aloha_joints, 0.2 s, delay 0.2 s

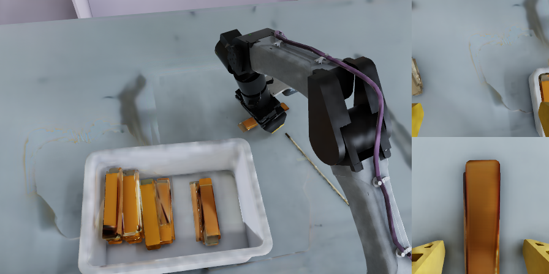R joints 26 141 118 -65 21 84, 461 -155 13, 18 -32 -93, -86 -52 1, 61. L joints 12 77 97 -84 7 12, 271 350 305, 47 -1 -88, -1 -100 0, 93. Camera -115 -2 703, 60 -2 -80, -2 -100 1
[0.218, 1.336, 1.701, -1.465, 0.113, 0.203, 1.00, 0.445, 2.465, 2.067, -1.141, 0.373, 1.463, 0.65]

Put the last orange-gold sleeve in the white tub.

[0.218, 1.336, 1.701, -1.465, 0.113, 0.203, 1.00, 0.446, 2.468, 2.068, -1.144, 0.375, 1.463, 0.00]
